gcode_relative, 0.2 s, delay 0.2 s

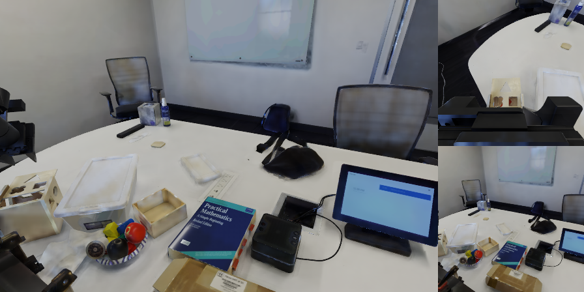R 367 325 237, 42 54 -72, 76 -65 -4, 53. Camera 118 -494 587, 78 42 -46, 47 -88 -2

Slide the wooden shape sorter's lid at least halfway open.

G91 G1 X-1.3 Y-1.2 Z1.1 A-0.2 B0.1 C-0.2 S73.6
